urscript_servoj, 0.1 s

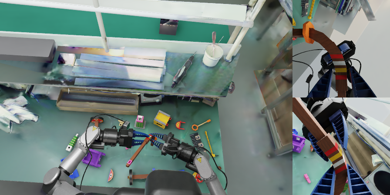R joints -5 -27 17 -115 94 -44 0, 367 20 272, 41 90 -17, 84 -29 46, 20. L joints -25 53 -31 -91 -37 -61 -111, 343 47 302, 3 -100 -9, 50 -7 86, 33. Camera 57 56 1356, 45 1 -89, 6 -100 2
servoj([-0.0931, -0.4781, 0.2901, -2.0018, 1.6480, -0.7611, -0.0045]) # right
rq_move(205) # right
servoj([-0.4331, 0.9287, -0.5331, -1.5947, -0.6535, -1.0658, -1.9336]) # left
rq_move(173) # left

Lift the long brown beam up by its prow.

rq_move(239) # right
servoj([-0.4330, 0.9264, -0.5330, -1.5902, -0.6526, -1.0672, -1.9314]) # left
rq_move(169) # left
